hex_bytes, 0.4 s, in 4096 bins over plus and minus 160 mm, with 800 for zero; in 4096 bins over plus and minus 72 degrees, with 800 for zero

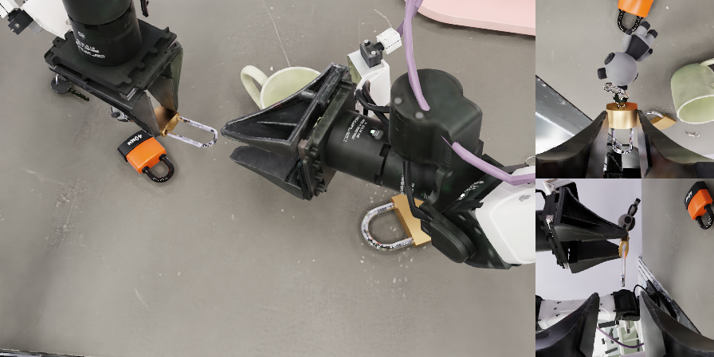R -28 555 347, -85 19 49, 16 98 -9, 41. L -122 568 386, -3 100 -1, 51 2 86, 29. Camera 728, -1 88 48, 100 1 0

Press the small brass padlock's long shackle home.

8037FE8038008008008F67FC8087FC7FE803803FFF
